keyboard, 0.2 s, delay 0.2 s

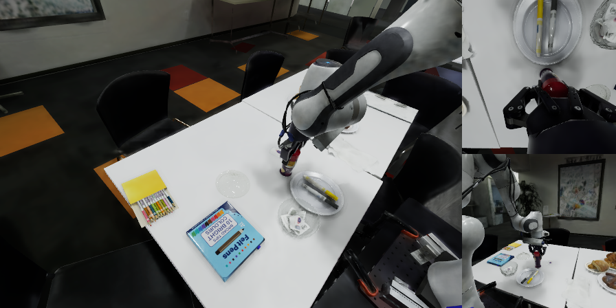R 254 529 517, 0 100 0, -72 0 -69, 53. Camera 607, 5 71 70, 100 -8 0

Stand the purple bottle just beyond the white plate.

> z22
